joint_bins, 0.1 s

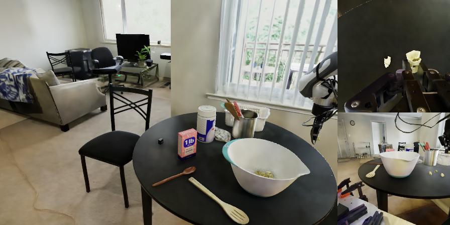R joints -29 23 -7 -107 2 131 -69, 516 -373 193, -1 -4 -100, -56 83 -3, 15. Camera -93 513 701, 87 -25 -42, -28 -96 0

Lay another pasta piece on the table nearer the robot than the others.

126 135 128 132 129 131 128 46
